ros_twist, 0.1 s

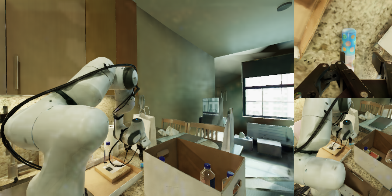R 618 222 89, 37 15 -92, 81 43 40, 46. Camera -105 -348 547, 81 59 0, 59 -81 -2

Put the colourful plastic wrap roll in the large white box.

twist: {linear: {x: 0.001, y: -0.023, z: 0.006}, angular: {x: -0.03, y: -0.01, z: 0.02}}
gripper: {position: 0.046}
